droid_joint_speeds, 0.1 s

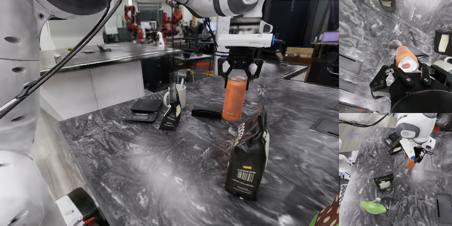R joints -9 17 -2 -86 1 103 -30, 639 -123 159, -1 0 -100, -31 95 1, 66. Camera 21 -360 377, 66 60 -45, 66 -75 -3

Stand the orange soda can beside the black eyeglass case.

[0.01, 0.01, 0.00, -0.10, 0.00, 0.10, 0.00, 0.70]
